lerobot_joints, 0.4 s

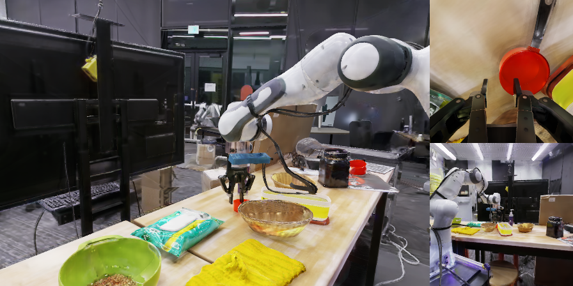R joints 0 32 0 -94 5 123 13, 660 12 51, -8 4 -100, -29 -96 -1, 35. Camera -21 611 420, 80 -58 -18, -58 -81 3
{"j1.pos": 0.3, "j2.pos": 32.4, "j3.pos": 0.1, "j4.pos": -94.5, "j5.pos": 4.7, "j6.pos": 122.7, "j7.pos": 12.7, "grip.pos": 39}

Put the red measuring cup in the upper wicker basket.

{"j1.pos": 0.3, "j2.pos": 34.6, "j3.pos": 0.2, "j4.pos": -94.3, "j5.pos": 4.8, "j6.pos": 126.1, "j7.pos": 12.5, "grip.pos": 40}
